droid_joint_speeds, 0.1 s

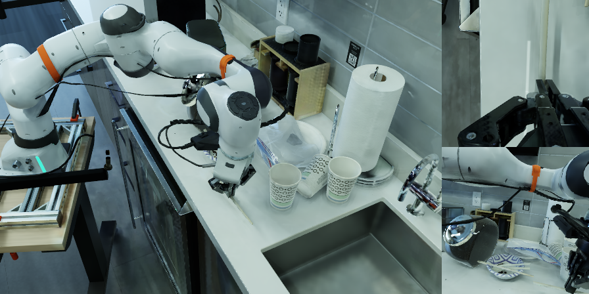R joints -157 -76 93 -87 79 81 2, 584 -291 68, -5 20 -98, 92 40 3, 7. Camera 506 -1091 921, 5 76 -65, 100 -6 0

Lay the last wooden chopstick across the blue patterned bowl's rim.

[0.20, 0.02, -0.02, -0.15, 0.05, 0.03, 0.02, 1.00]
